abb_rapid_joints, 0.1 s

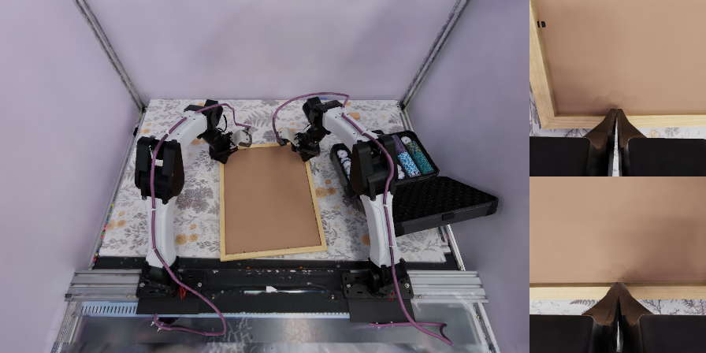R joints 18 137 117 -66 -23 -74, 440 -119 33, -5 41 -91, 100 7 -2, 1. L joints -13 131 107 -61 23 70, 435 175 32, 1 -40 -92, -99 -10 3, 1. Camera -121 11 854, 51 2 -86, 0 -100 -2
T_ROB_R: MoveAbsJ [18.2,137.2,117.5,-65.8,-23.5,-74.4], vmax, fine, tool0;
T_ROB_R: g_MoveTo 1.1;
T_ROB_L: MoveAbsJ [-12.6,131.1,106.6,-60.5,22.8,70.2], vmax, fine, tool0;
T_ROB_L: g_MoveTo 1.4;

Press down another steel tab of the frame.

T_ROB_R: MoveAbsJ [20.3,139.5,115.7,-63.4,-26.2,-73.9], vmax, fine, tool0;
T_ROB_R: g_MoveTo 1.8;
T_ROB_L: MoveAbsJ [-16.0,135.0,105.8,-57.1,28.1,69.5], vmax, fine, tool0;
T_ROB_L: g_MoveTo 1.7;
